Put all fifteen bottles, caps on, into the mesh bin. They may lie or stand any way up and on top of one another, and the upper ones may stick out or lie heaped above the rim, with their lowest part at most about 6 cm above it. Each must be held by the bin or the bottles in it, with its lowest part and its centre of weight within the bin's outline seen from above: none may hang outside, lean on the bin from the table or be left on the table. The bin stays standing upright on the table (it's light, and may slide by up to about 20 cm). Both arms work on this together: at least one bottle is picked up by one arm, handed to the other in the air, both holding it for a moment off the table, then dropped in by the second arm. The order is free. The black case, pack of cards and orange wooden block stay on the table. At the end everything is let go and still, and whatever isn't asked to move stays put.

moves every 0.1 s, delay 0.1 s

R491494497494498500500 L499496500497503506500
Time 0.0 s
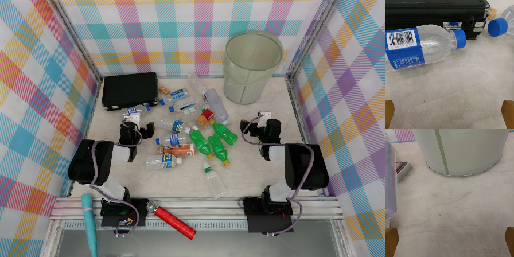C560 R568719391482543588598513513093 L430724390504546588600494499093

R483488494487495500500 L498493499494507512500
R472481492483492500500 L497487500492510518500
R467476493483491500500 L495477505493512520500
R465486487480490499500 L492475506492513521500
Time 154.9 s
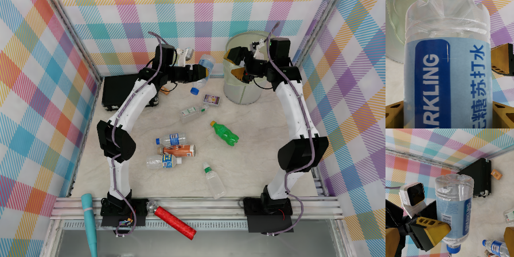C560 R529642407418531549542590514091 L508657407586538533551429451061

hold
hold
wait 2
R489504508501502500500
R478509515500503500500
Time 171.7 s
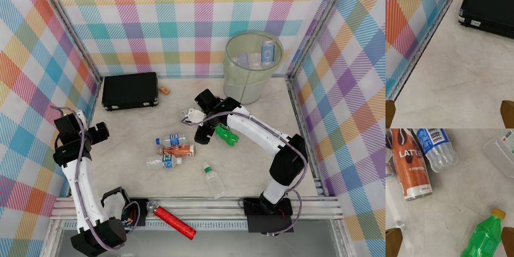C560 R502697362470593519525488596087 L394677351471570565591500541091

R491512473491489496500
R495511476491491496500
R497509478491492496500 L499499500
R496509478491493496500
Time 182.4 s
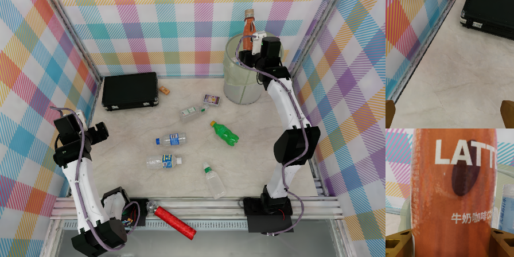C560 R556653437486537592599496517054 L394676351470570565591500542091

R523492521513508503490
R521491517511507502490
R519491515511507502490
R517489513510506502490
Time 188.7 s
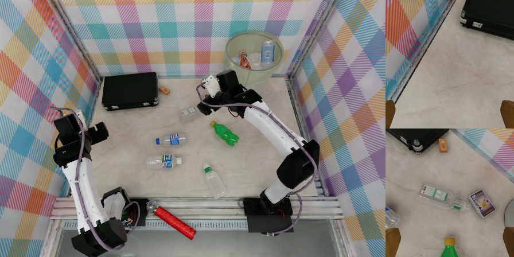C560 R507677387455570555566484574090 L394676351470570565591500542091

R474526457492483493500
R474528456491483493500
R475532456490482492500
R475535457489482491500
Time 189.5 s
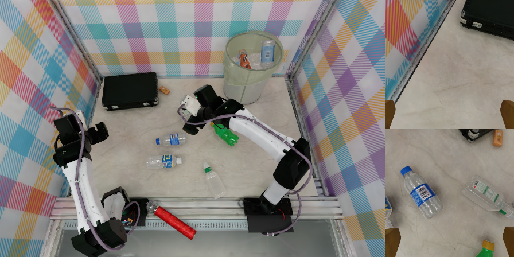C560 R490686369450579536543486589090 L394676351470570565591500542091

R475530459490483490500
R474526460491483491500
R475525460491482491500
R476526459491482490500
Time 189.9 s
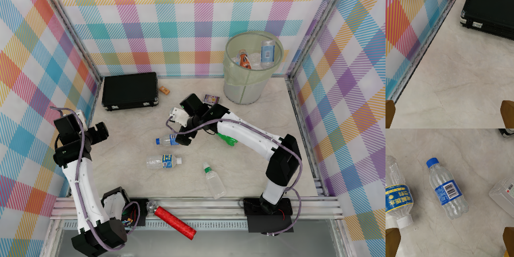C560 R481692359452584525530489595090 L394676351470570565591500542091

R477527458490482489500
R487522467492486491500
R489522468492487491500
R492520470492488491500
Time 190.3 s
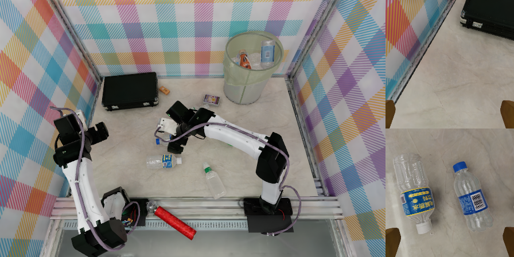C560 R474697352455588516518491598090 L394676351470570565591500542091

R489520470492488491500
R494519473493490492500
R498519475493491491500
R500518477493491492500
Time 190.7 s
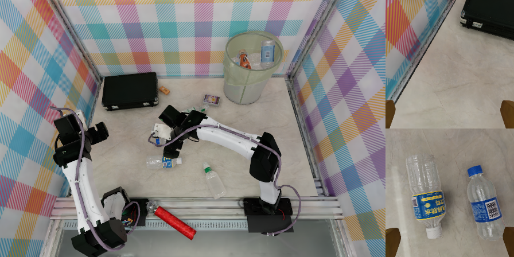C560 R469699347458590511511493599090 L394676351470570565591500542091

R498518479493491492500
R499519478493491492500
R500518478493492492500
R501517478493492492500
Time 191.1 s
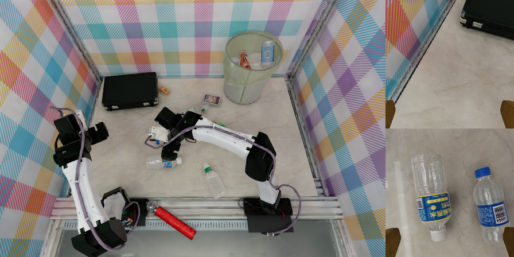C560 R467701345460591509508494599090 L394676351470570565591500542091

R501517478493492492500
R501516479493492493500
R503516481493493493500
R505514483494494494500
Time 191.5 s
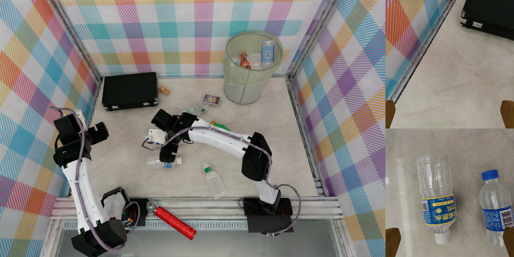C560 R466702344462592507506495600090 L394676351470570565591500542091

R506513484494494494500
R506512484494494494500
R506512484494494495500
R505512485494495495500
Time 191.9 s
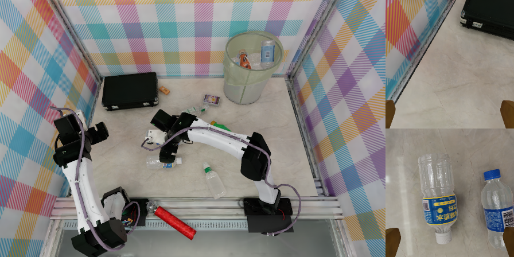C560 R466703343462592506505496600090 L394676351470570565591500542091

R505512486495495495500
R505510490496497496500
R503505495498498498500
R502501498
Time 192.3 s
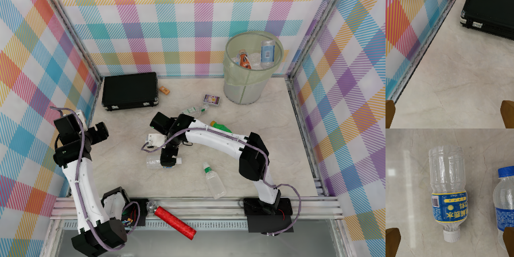C560 R467705340466594500500500600090 L394676351470570565591500542091

hold
hold
hold
hold
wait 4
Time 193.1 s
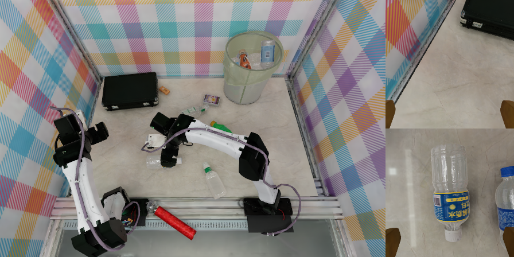C560 R467705339466594500500500600090 L394676351470570565591500542091

hold
hold
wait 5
R496510501
R492521500500499500500
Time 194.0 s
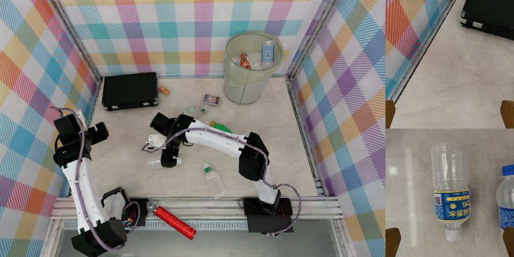C560 R467706339467594499500501600090 L394676351470570565591500542091

R488530501
R482534502
R480540502501498502500
R480543502
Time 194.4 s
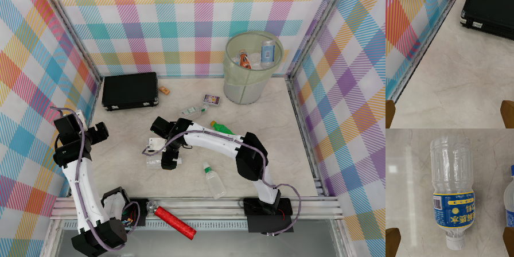C560 R466715339468595498499501600090 L394676351470570565591500542091

R481539502501498502500
R481533503502499503500
R482528503502499503500
R485520503501499503500
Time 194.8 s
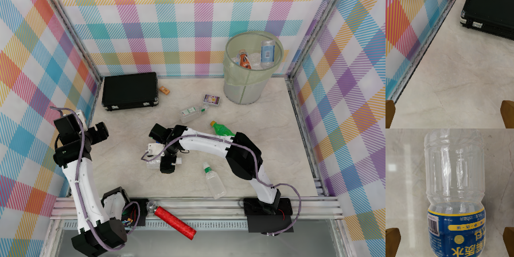C560 R463725338468595498498501600090 L394676351470570565591500542091

R487518503
R490518502
R491519501
R492520501
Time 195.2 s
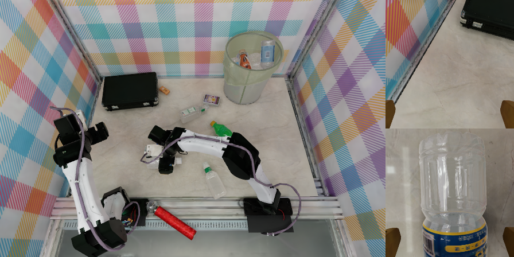C560 R461727339466594499497500600090 L394676351470570565591500542091

R491520500
R491519500
R491519500
R493516500
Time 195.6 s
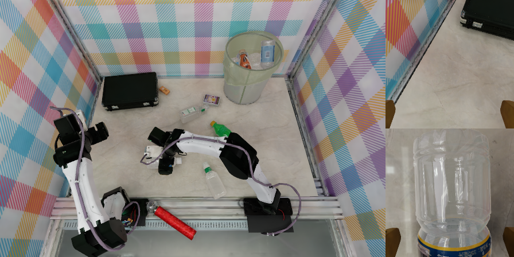C560 R460730339466594499497500600090 L394676351470570565591500542091

R494514500500499500480
R495512499500499500480
R495511500500499500489
R495511500
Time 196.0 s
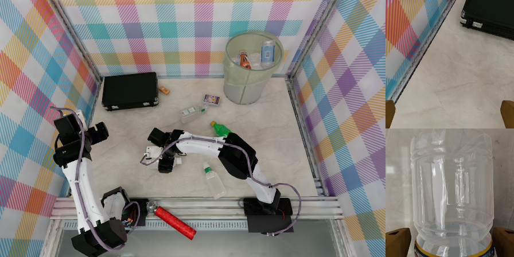C560 R460731339466594499497500600070 L394676351470570565591500542091

R495511500
R496509500
R496503500500500501468
R497499500500500501468
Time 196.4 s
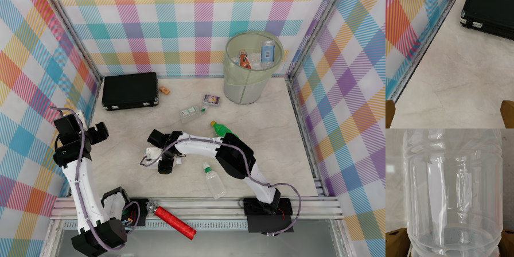C560 R459734339467594498497501600061 L394676351470570565591500542091

R498498500500500501477
R499498500500500501478
R499498500500500501478
R499498500500500501478
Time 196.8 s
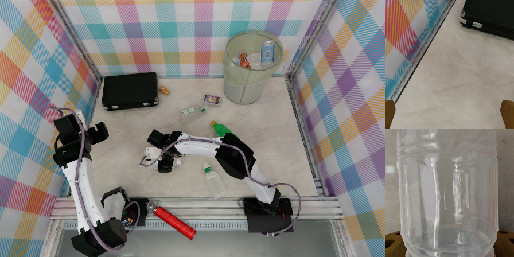C560 R459734339466594499497500600060 L394676351470570565591500542091

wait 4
R500477500502500504490
R500456500504500509490
R508437510507504514490
R513418521509508519490
